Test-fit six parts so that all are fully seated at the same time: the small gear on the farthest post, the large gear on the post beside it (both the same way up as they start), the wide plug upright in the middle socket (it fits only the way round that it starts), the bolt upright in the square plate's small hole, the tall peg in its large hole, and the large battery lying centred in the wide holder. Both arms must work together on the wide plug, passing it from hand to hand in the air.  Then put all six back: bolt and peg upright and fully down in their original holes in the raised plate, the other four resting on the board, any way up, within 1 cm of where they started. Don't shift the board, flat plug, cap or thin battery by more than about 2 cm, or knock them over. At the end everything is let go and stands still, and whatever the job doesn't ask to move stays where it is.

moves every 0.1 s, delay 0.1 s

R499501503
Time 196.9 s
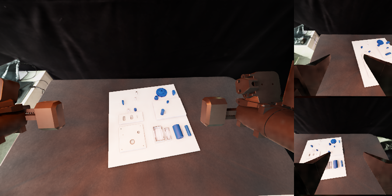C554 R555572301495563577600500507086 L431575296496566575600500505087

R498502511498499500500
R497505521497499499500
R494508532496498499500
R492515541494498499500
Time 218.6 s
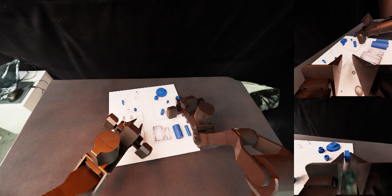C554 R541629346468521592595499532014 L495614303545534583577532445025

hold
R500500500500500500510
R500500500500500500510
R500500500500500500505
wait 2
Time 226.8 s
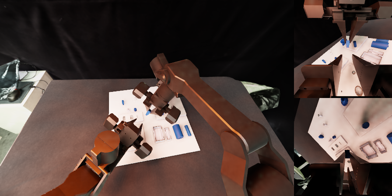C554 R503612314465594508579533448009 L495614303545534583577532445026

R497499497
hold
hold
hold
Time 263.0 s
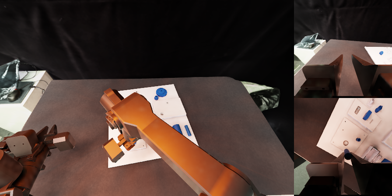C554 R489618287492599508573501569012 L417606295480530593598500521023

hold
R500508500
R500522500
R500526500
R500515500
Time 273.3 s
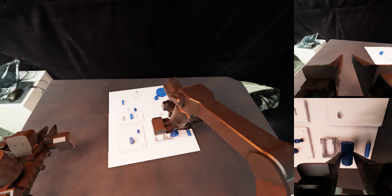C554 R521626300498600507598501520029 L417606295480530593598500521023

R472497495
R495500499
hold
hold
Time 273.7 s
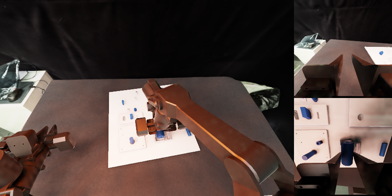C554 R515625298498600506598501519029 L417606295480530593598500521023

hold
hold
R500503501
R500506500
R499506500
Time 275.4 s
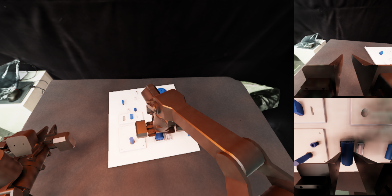C554 R514631298499600506598500519029 L417606295480530593598500521023

R500504500
R500504500
R500503500
hold
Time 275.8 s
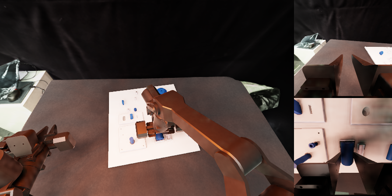C554 R514632298499600506598500519029 L417606295480530593598500521023

hold
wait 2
R500503500
R500505500
R500504500
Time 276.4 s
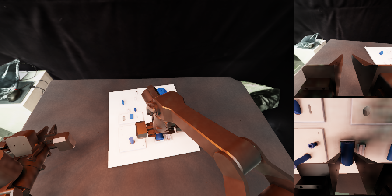C554 R514633298499600506598500519029 L417606295480530593598500521023

hold
R500501500500500500516
R500501499500500500516
R500500500500500500510
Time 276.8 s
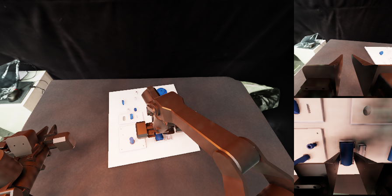C554 R515634299499600506598500519048 L417606295480530593598500521023

hold
hold
hold
hold
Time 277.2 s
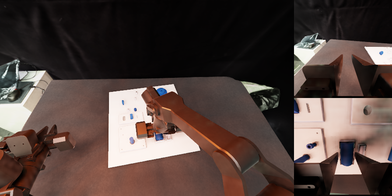C554 R514634299499600506598500519044 L417606295480530593598500521023

R500495499
R500490499
R500486501
R500486500
R500486500500500500506
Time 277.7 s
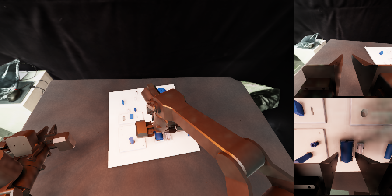C554 R515629298499600506598500519044 L417606295480530593598500521023

R500487500500500500506
R500492500
R500497500
hold
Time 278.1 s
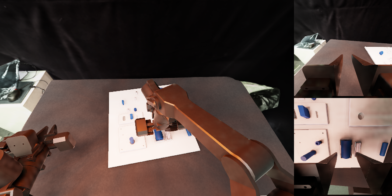C554 R515626298499600506598500519050 L417606295480530593598500521023

hold
R499500507502500501500
R498502525507499504500
R498505548513498506500
R500505569518498507500
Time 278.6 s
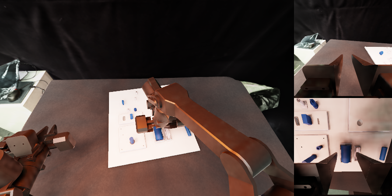C554 R514627308495599515598502519050 L417606295480530593598500521023

R504503581521497506500
R510501585524497505500
R515497581524497504500
R518495571522498502500
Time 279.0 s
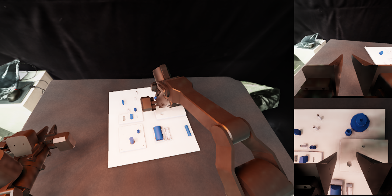C554 R518628341487589544597503524050 L417606295480530593598500521023

R518494555518499501500
R512496534511499500500
R505499513504500500500
R500500502
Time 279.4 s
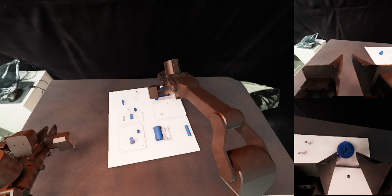C554 R523627356486580558597499525050 L417606295480530593598500521023

hold
hold
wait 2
R499502503
R499506506
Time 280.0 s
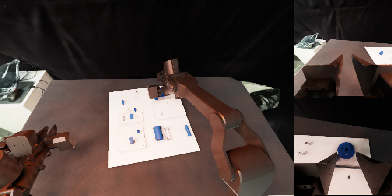C554 R523627356485580558597499525050 L417606295480530593598500521023

R498508507
R498509507
R498508508
R498508508
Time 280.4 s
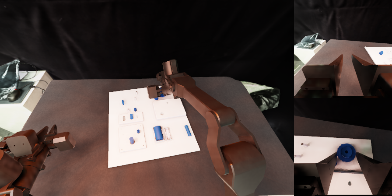C554 R522631359485580558597499525050 L417606295480530593598500521023

R499507506
R498507504
R499503503
R499501501
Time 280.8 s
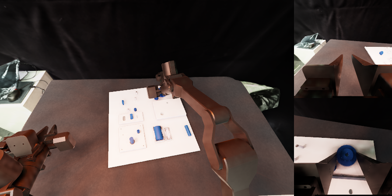C554 R522633361486580558597499525050 L417606295480530593598500521023

R499500500501500500473
R499501500500500500473
R500500500500500500487
R500499500500500500495
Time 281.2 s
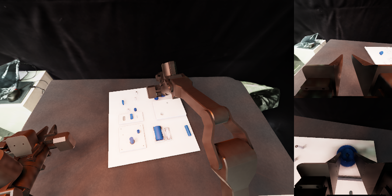C554 R522633361485580558597499525029 L417606295480530593598500521023

R500501500500500500494
R500501500500499500494
R500495500500500500504
R500490500
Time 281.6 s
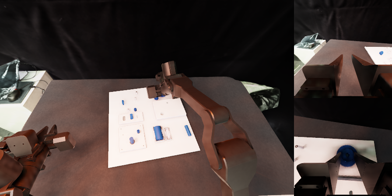C554 R522633361485580558597499525029 L417606295480530593598500521023

R501487500
R500486500
R500487500
R500488500
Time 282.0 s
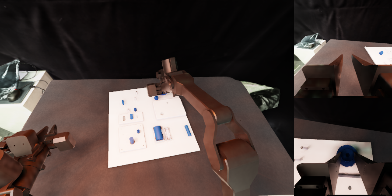C554 R522628361485580558597499525029 L417606295480530593598500521023

R500488500
R500487500
R500492500
R500496501
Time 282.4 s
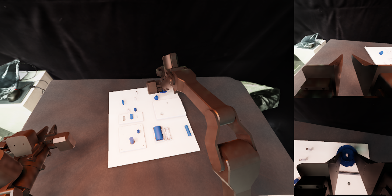C554 R522624361485580558597499525029 L417606295480530593598500521023

hold
hold
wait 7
R477501493500495500500
R427506474500485500500
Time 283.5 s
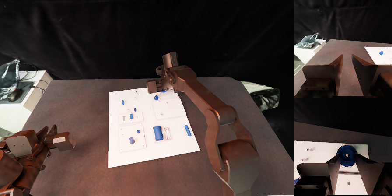C554 R520624360485580558597499526029 L417606295480530593598500521023

R390509453500478500500
R405507454500480500500
R457503476500491500500
R496501497
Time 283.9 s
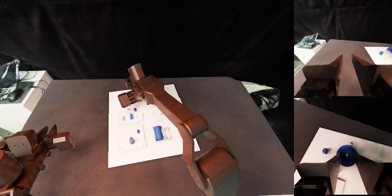C554 R485627345470580552587500549029 L417606295480530593598500521023

R504500502
hold
hold
hold
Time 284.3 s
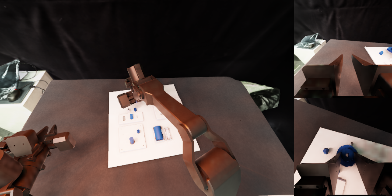C554 R487626346471580553588499548029 L417606295480530593598500521023

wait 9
R499500501
R498501503
R497500504
R498501503
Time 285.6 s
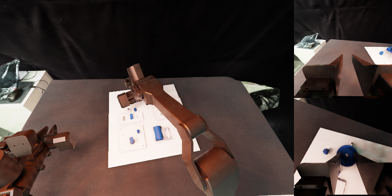C554 R486627347471580553588499548029 L417606295480530593598500521023

R498502503
R498502504
R498502504
R499503502
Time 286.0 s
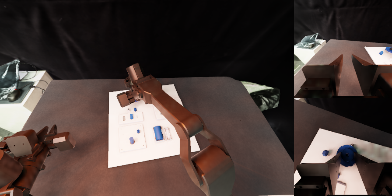C554 R485627348471580553588499548029 L417606295480530593598500521023

R500503501
R500503500
R500503500
R500504500
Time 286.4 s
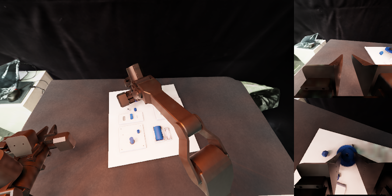C554 R485628348471580553588499548029 L417606295480530593598500521023

R500505500
R500504500
R500503500
hold
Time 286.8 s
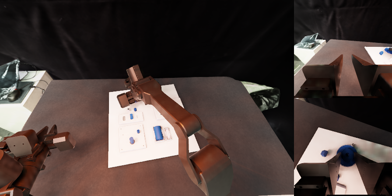C554 R485629348471580553588499548029 L417606295480530593598500521023

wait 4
R500503500
R500506500
R500507500
R500507500500499500500
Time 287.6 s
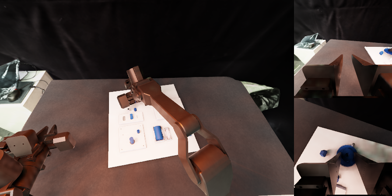C554 R485631348471580553588499548029 L417606295480530593598500521023

R500507500
R499506500501500501500
R499504500
R500502499
